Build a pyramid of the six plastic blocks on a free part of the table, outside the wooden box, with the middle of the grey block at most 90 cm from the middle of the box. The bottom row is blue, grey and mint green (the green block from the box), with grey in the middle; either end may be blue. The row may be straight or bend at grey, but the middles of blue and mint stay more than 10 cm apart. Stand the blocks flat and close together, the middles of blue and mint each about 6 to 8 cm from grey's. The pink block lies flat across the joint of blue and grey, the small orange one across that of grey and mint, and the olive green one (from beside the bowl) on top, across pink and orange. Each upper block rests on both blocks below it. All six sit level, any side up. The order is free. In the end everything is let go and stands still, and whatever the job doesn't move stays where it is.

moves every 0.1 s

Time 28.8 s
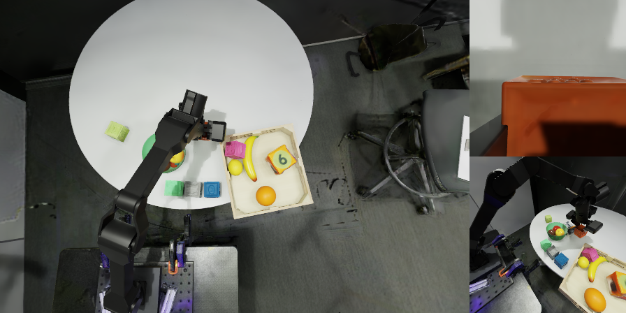C577 R470687315507593535599497488043

R479481442494498504490
R477492439494497504490
R476497438497497502490
R477498438499497501490
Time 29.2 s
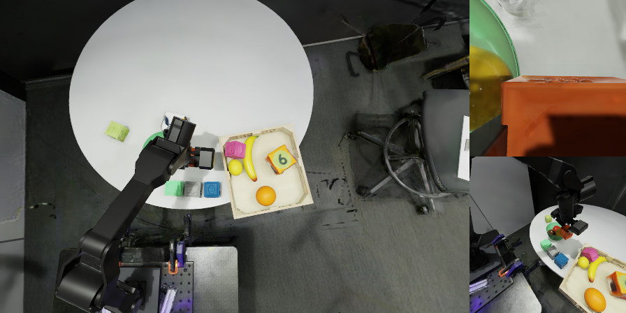C577 R461682291502596529600500491043

R477502440500497500490
R479504443500497500490
R485518460
R491530477
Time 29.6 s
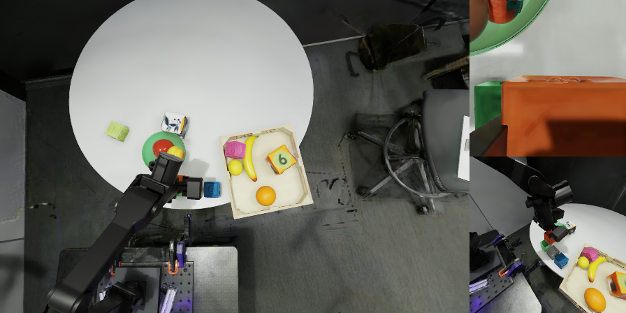C577 R454686271501596529600501494043

R497530491
R500523497
R500517501
R500515501
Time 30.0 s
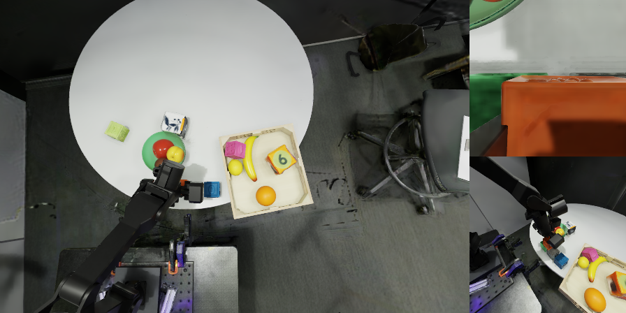C577 R453695270501595530600501494043

R500508501
R500503500
hold
hold
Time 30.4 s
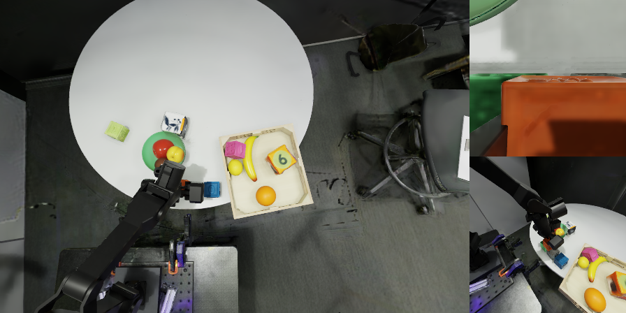C577 R453696270501595530600501494043

R500500500500500500527
R500500500500500500527
R500500500500500500526
R500500500500500500506
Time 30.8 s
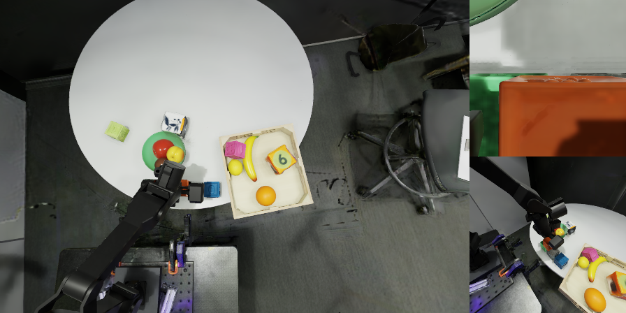C577 R453696270501595530600501494071

hold
hold
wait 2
R500487499
R500474499
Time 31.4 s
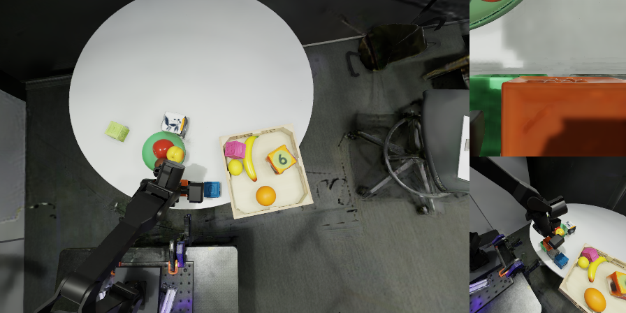C577 R453693270501595530600501494070

R506469505500508500500
R512473510500516500500
R520482517500525501500
R525491520499531501500
